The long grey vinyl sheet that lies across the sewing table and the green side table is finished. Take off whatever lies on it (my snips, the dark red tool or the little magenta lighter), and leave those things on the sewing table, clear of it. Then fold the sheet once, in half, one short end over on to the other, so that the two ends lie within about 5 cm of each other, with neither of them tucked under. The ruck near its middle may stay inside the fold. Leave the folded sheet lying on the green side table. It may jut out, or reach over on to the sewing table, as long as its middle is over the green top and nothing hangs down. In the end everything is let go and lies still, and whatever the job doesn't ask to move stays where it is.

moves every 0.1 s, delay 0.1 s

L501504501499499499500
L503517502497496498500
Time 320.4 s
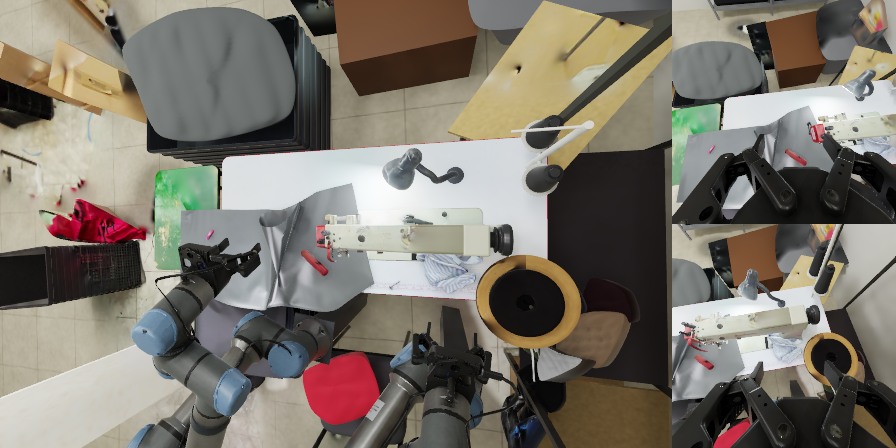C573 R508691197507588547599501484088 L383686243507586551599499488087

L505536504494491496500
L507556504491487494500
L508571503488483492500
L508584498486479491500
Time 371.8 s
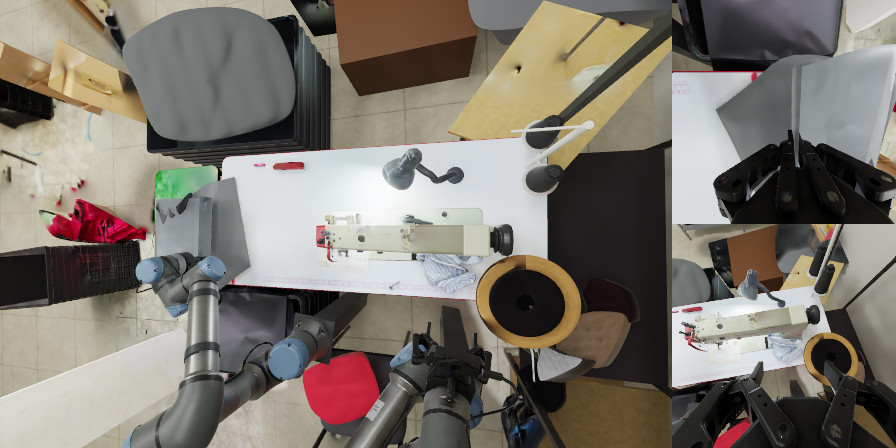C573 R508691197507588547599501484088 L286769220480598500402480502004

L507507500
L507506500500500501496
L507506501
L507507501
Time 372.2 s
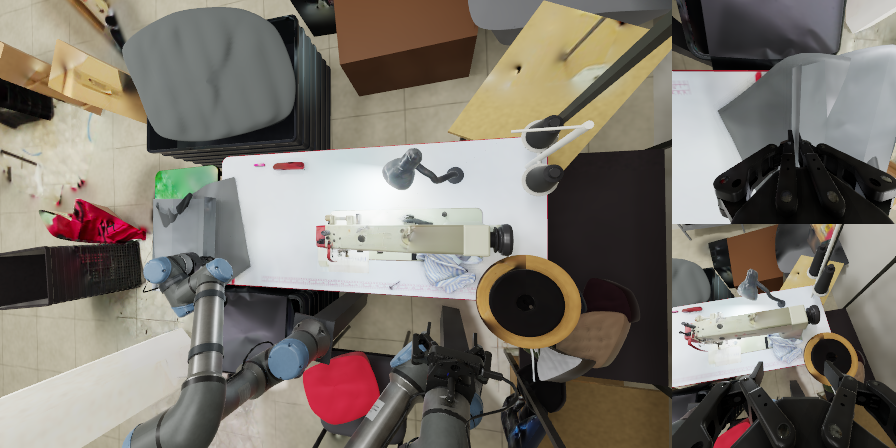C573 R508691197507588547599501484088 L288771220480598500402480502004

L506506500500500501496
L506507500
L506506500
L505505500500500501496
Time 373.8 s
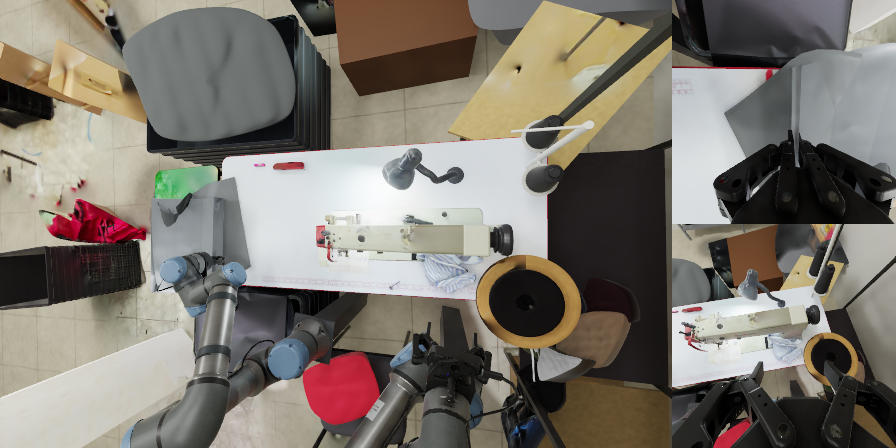C573 R508691197507588547599501484088 L294777220477597501403477501004

L502502500
L502503500500500501496
L502503500
L503503500
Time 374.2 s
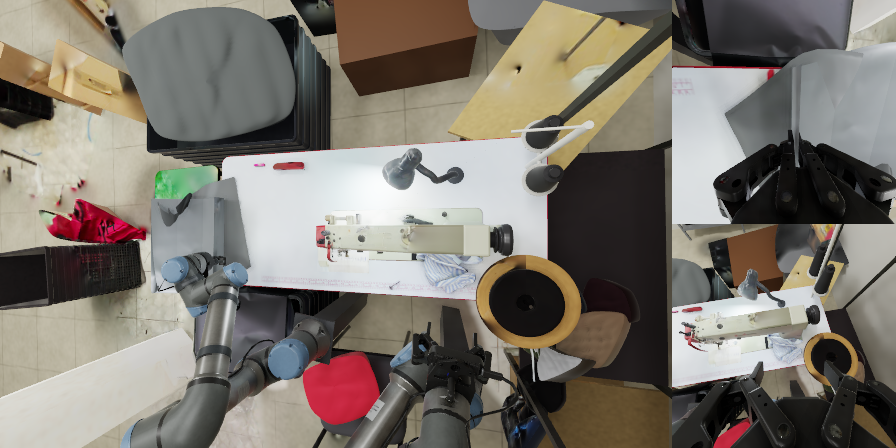C573 R508691197507588547599501484088 L295777220476597501403476501004

L503502500
L503503500
L502502500
L502502500
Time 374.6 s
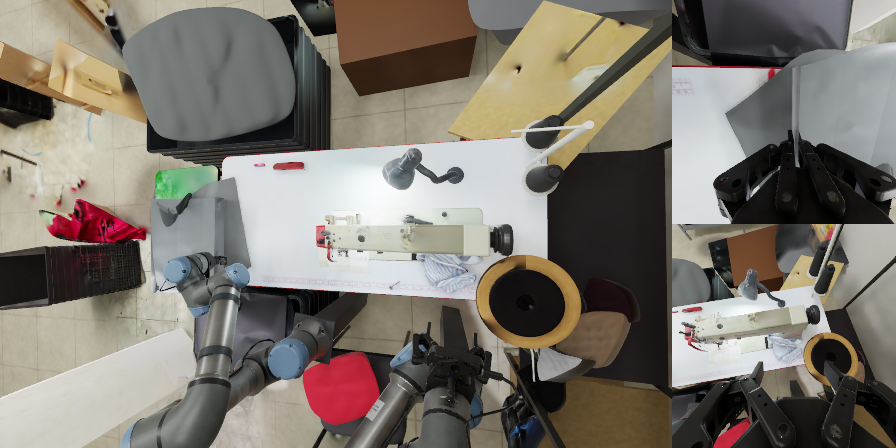C573 R508691197507588547599501484088 L295777220476597501403476501004

L502502500
L502502500
L502502500
L502502500
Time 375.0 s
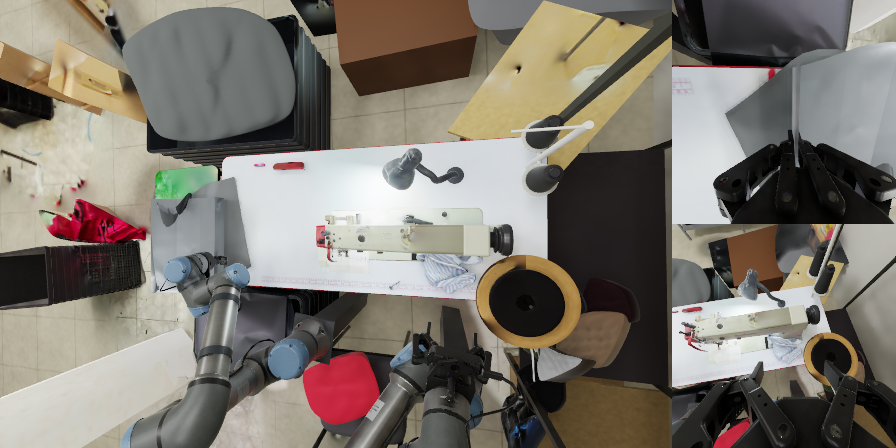C573 R508691197507588547599501484088 L295777220476597501403476501004

L502502500
L502502499
L502502499
L502502499
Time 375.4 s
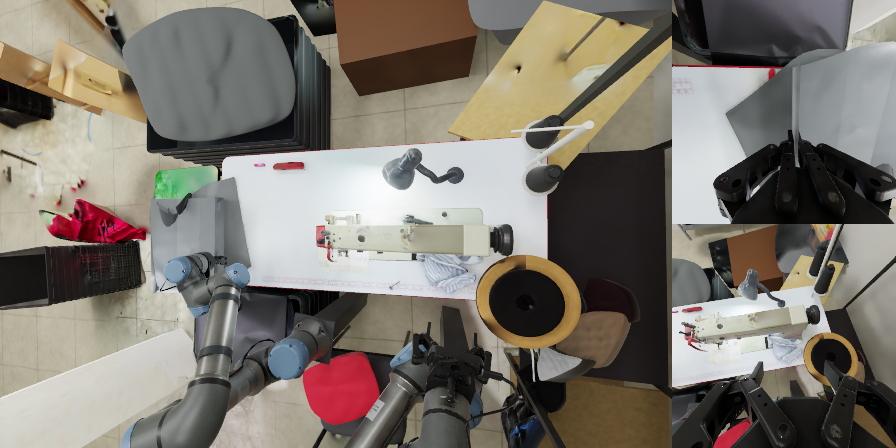C573 R508691197507588547599501484088 L295777220476597501403476501004

L502502499
L501502499
L501502499
L504504500499500500526
L508506500499500500526
L510508500499500500540
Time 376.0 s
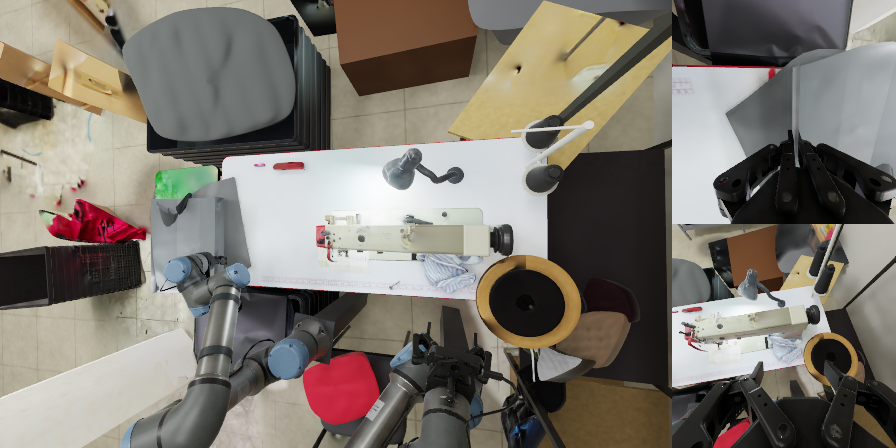C573 R508691197507588547599501484088 L296778220476597500403476501017

L509507499500500500540
L510506500500500496539
L512507500500500493526
L512507501500500490520
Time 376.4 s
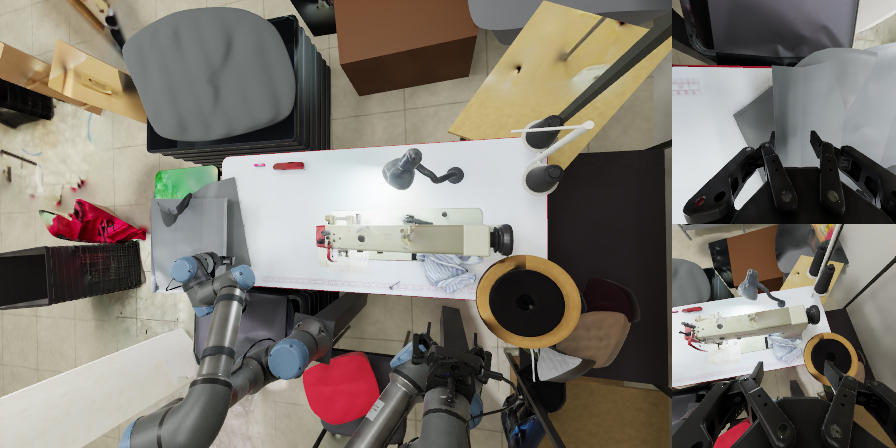C573 R508691197507588547599501484088 L299780220478598500402478501060

L512509500500500490508
L512508500500500490513
L513508500500500490507
L512507501500500491513
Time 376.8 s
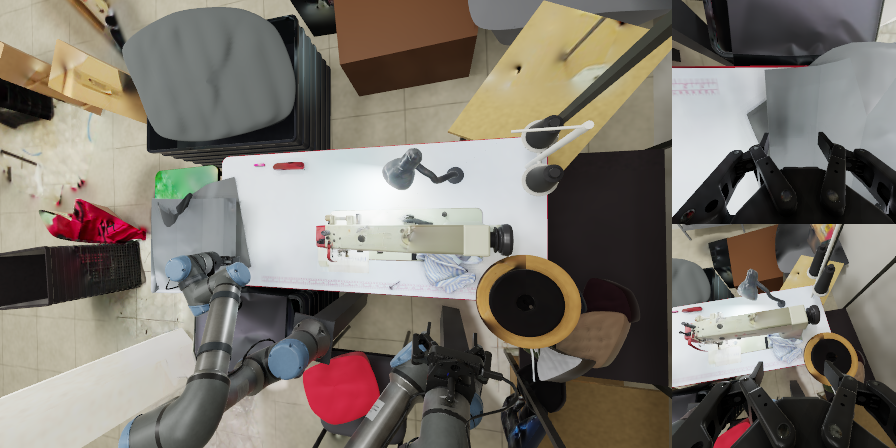C573 R508691197507588547599501484088 L304783220490600500400490501078

L511507501500500491507
L508506500500500494506
L504497500500500497500
L501489500
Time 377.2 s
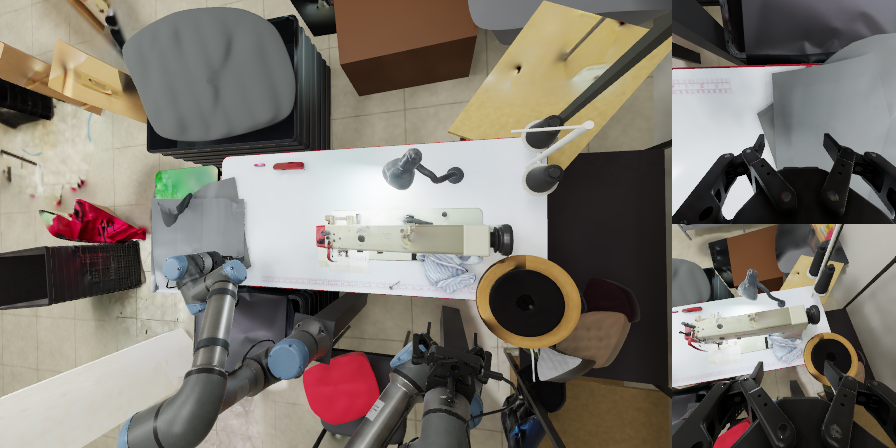C573 R508691197507588547599501484088 L307785220500600500400500501088

L500490500
L500490500
L500488500
L500483501
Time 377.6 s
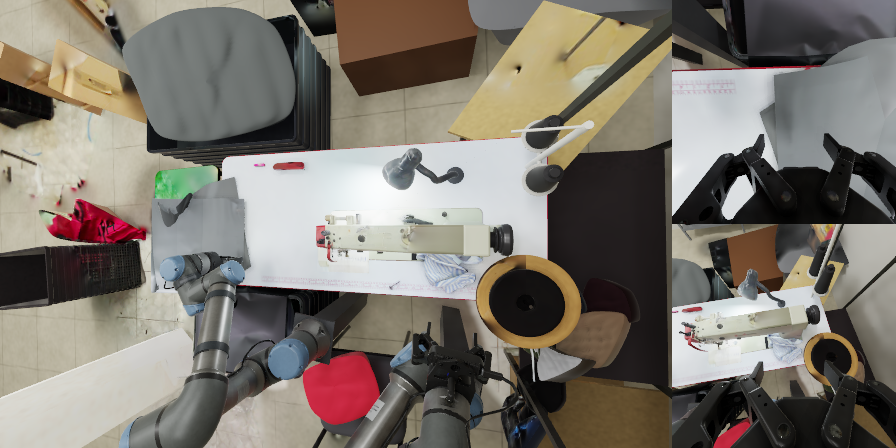C573 R508691197507588547599501484088 L308781220500600500400500501088

L500483501
L500489501
L500495500
hold
